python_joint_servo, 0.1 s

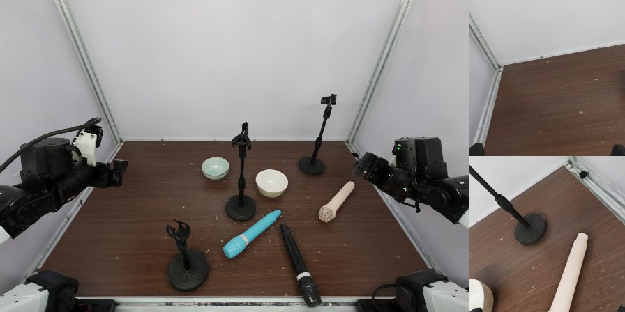R joints 14 47 42 -31 15 38, 283 -381 216, 82 -9 -56, -35 -86 -38, 93. L joints -18 41 38 -19 -15 3, 289 350 254, 93 -4 -36, -10 -98 -15, 93. Camera -172 6 645, 78 0 -63, 0 -100 0
right.servo_j([0.237, 0.814, 0.729, -0.539, 0.270, 0.667])
right.gripper.move(0.093)
left.servo_j([-0.316, 0.720, 0.664, -0.323, -0.256, 0.058])
left.gripper.move(0.093)

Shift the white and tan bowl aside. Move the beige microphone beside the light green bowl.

right.servo_j([0.225, 0.876, 0.802, -0.607, 0.247, 0.711])
left.servo_j([-0.388, 0.844, 0.718, -0.228, -0.246, 0.023])
